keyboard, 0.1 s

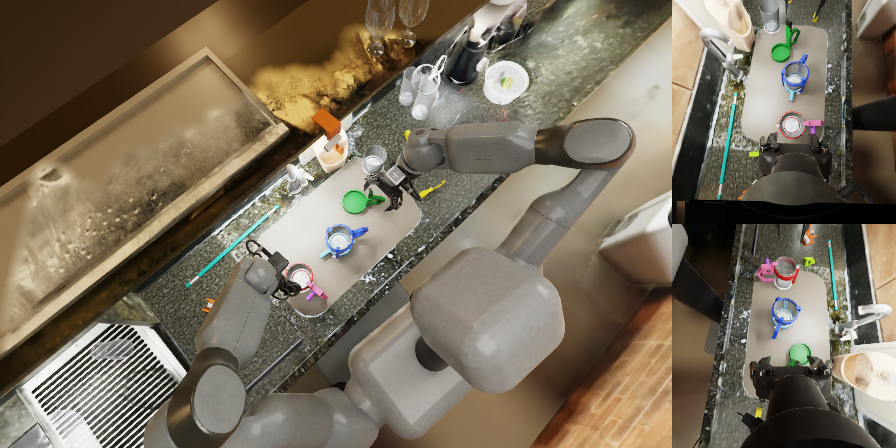R 122 1119 414, -28 96 -8, -71 -15 69, 88. L -135 1116 171, 17 97 19, 75 0 -67, 69. Camera 1272, 0 96 29, 100 0 0

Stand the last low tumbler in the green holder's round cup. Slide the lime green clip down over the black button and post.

R> r1 w1 q1 L> a2 q1
